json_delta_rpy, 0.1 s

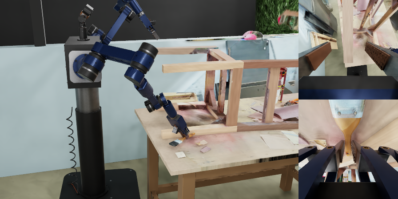R 505 -280 38, 45 35 -82, -60 80 1, 16. L 418 214 506, 57 0 -82, 0 -100 0, 74. Base. Camera 97 -1853 842, 12 93 -34, 99 -13 0

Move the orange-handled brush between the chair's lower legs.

{"right": {"position": {"x": 2.4, "y": -1.1, "z": 12.3}, "rotation": {"roll": -0.5, "pitch": -0.3, "yaw": -2.0}, "grip": 0.00}}
